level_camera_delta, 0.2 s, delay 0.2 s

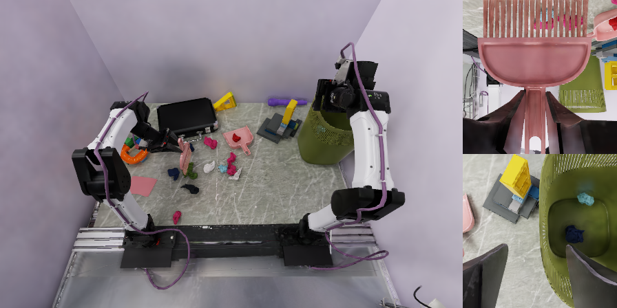R 347 515 527, 4 61 79, 100 1 -5, 64. L -194 668 427, 58 81 -6, 14 -2 99, 22. Camera 858, 2 86 52, 100 -2 0

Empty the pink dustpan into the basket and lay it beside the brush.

R440498500511496501499 L500500500500500500478
